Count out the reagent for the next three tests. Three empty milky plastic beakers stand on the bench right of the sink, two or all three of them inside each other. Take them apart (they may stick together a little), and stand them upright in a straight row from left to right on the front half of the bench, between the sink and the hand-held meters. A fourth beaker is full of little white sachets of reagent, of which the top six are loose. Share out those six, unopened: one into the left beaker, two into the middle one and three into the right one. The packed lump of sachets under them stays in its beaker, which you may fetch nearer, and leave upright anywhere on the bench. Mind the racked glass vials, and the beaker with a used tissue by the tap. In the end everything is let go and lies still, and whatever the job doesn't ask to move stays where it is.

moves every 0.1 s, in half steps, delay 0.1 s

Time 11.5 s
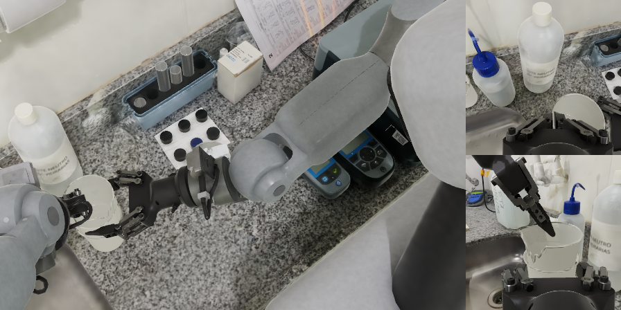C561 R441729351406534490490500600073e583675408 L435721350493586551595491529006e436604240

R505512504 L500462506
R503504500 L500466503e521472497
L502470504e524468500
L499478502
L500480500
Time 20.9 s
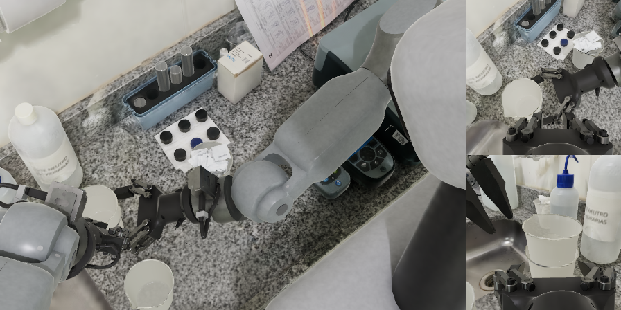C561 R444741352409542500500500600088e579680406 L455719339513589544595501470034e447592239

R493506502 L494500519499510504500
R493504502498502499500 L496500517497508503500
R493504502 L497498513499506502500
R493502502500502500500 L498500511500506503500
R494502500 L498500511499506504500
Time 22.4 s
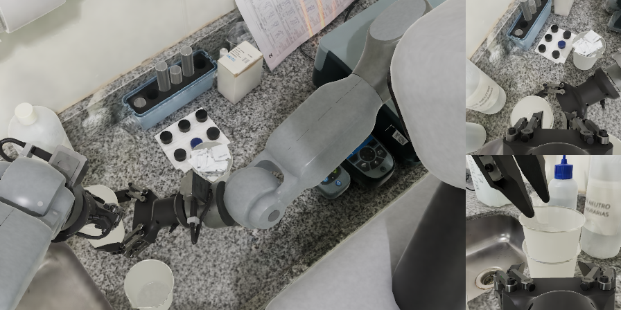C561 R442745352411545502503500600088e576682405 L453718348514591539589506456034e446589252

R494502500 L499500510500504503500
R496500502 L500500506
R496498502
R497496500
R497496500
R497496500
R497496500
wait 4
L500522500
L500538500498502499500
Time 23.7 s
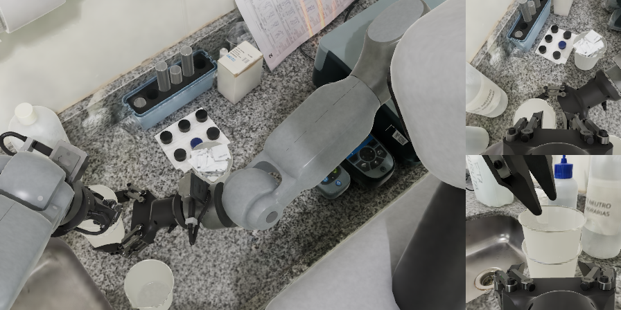C561 R441746352411545503503500600088e575682405 L452719350513591539588507454034e446590254

L503542497
L497524500
L498518499
L497520500
L500522497
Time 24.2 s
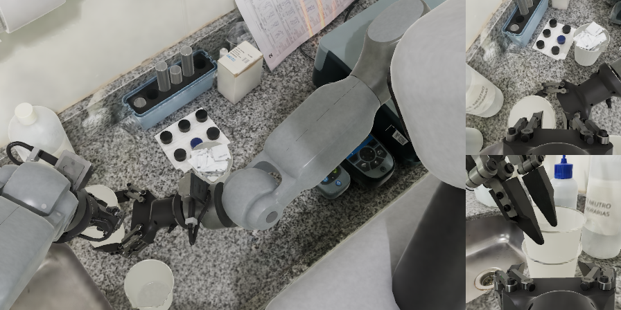C561 R441746352411545503503500600088e575682405 L452726350514591538588506453034e443593258

L498518499
L498516499
L498516499
L498516499e489514501
L498512499e489514498
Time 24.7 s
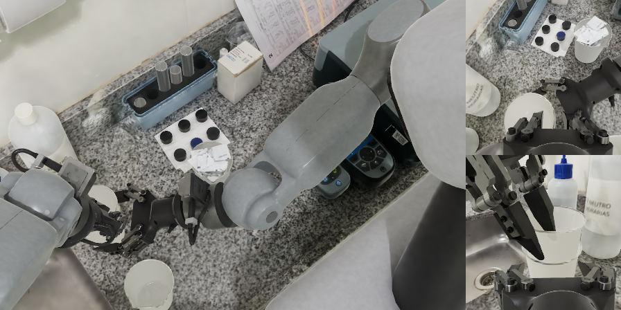C561 R441746352411545503503500600088e575682405 L452730350514591538588506453034e441595261

L500506500
hold
hold
hold
R500500500500500500471 L497500500500500500466
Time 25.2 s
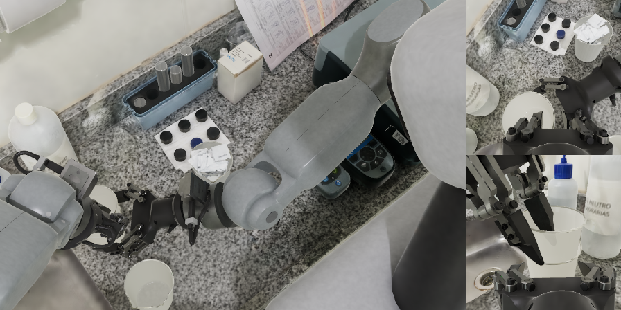C561 R441746352411545503503500600088e575682405 L452732350514591538588506453034e440596261

R500500500500500500471 L498500499500500500466
R500500500500500500480 L500500500500500500478
R500500500500500500489
R500502500500500500489
R500502500500500500489
L503488500
L501476498
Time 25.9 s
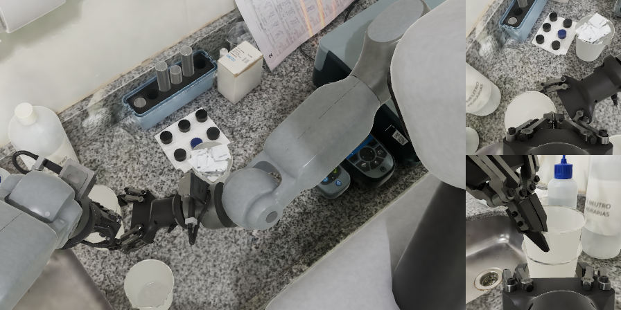C561 R441746352410544503503500600071e575682405 L452731350514591538588506453004e440596260

L503470500
L501470498
L501470498
L500468500
L500470500
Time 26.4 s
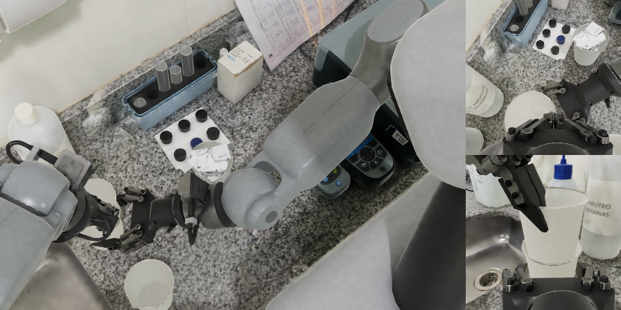C561 R441746352410544503503500600071e575682405 L452724350514591538588506452004e443593257

L499470502
L499482502
L497482503
L497480500
L497476503
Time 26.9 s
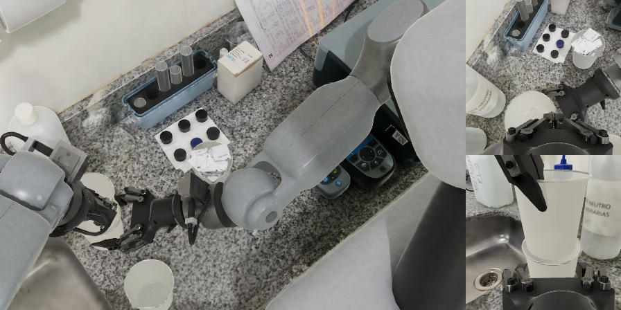C561 R441746352410544503503500600071e575682405 L453719350515591538588506452004e445591254

L496478502
L496480502
L495482503
L495484503
L495484503e517484502
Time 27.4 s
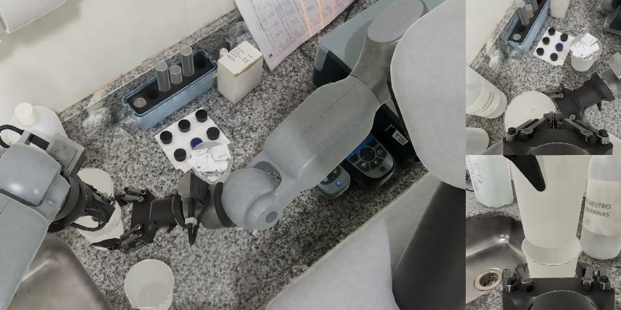C561 R441746352410544503503500600071e575682405 L453715349515591538588505452004e447589251

L495486503e519484503
L493488502
L493490502
L493488502
L493488502
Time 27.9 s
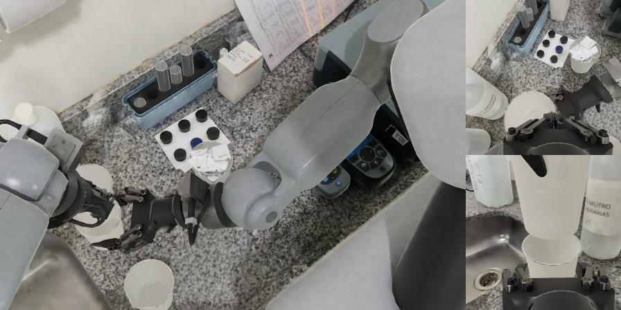C561 R441746352410544503503500600071e575682405 L453712350515591538588505452004e449587251

L493488502
L493488502
L493488502e516486503
L495488503e517484504
L493488502
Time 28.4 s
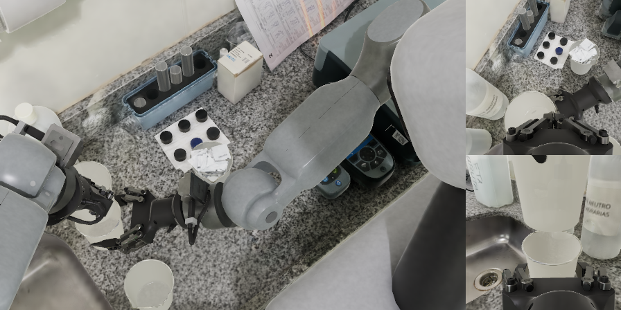C561 R441746352410544503503500600071e575682405 L453710350515591538588505452004e451585251

L493488502
L493492502
L493496502
L493498502
L494498500
